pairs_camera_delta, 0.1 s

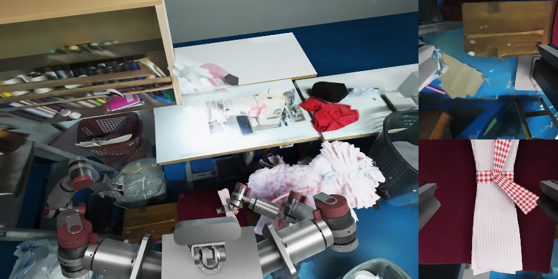R 118 434 1467, -3 35 93, 97 -23 12, 82. L -479 279 1179, 4 55 84, 99 -12 3, 82. Camera 1279, -3 -53 -85

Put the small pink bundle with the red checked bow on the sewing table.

R: position x=+0 y=+1 z=+0 rotation rx=+0.0 ry=-0.1 rz=+0.0 | L: position x=+0 y=+0 z=+0
